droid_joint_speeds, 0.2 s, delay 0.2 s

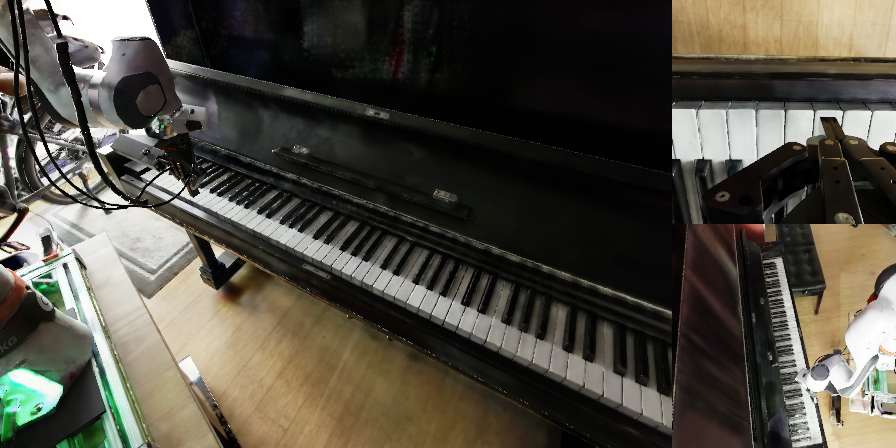R joints 33 16 3 -149 -4 166 21, 345 267 30, 0 2 -100, -31 95 2, 1. Camera 209 -469 530, 45 56 -70, 76 -65 -4

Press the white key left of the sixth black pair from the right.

[0.01, 0.05, -0.01, 0.01, 0.00, 0.04, 0.00, 1.00]
